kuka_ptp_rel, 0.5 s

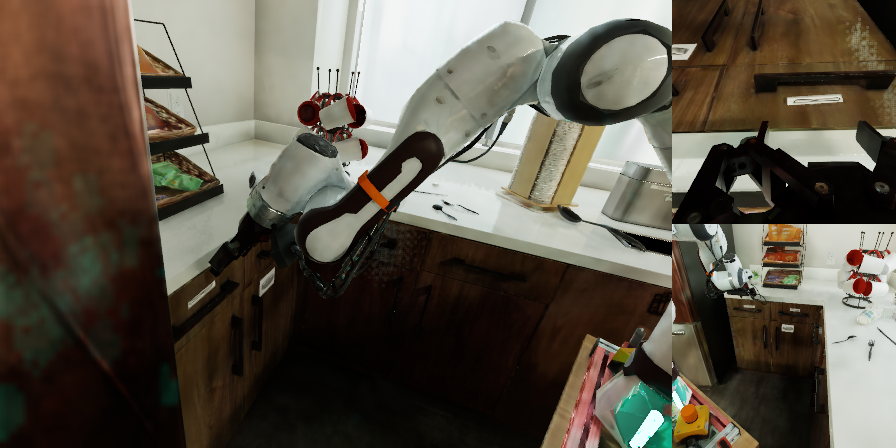R joints 25 43 1 -98 -17 174 17, 707 372 -6, 48 23 -84, -42 91 0, 88. Camera 152 653 389, 61 -67 -42, -69 -71 12

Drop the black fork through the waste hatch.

PTP_REL {A1 -1.95, A2 -3.11, A3 1.57, A4 -2.65, A5 0.47, A6 -0.33, A7 -1.16}
GRIP(87.6)
